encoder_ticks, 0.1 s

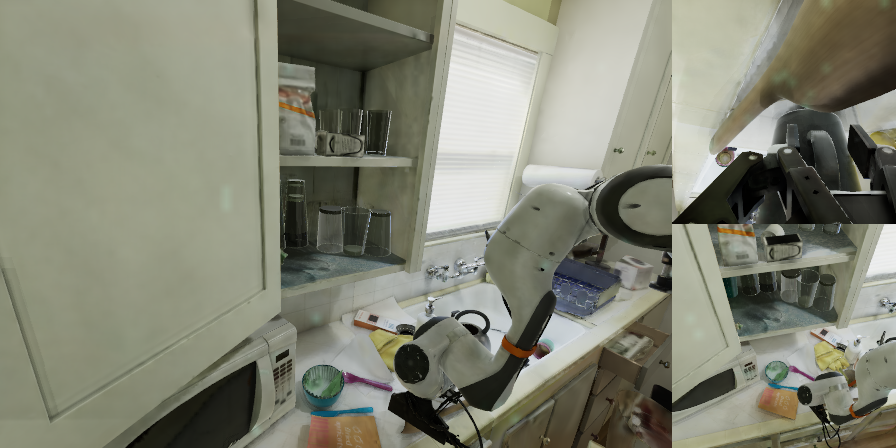R joints -21 17 26 -143 -75 127 153, 426 -95 46, 5 -69 -72, 100 8 -1, 38. Camera 228 572 688, 65 -71 -27, -73 -68 5
1805,2243,2342,420,1196,3488,3792,38

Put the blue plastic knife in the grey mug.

1802,2239,2343,417,1200,3495,3787,38
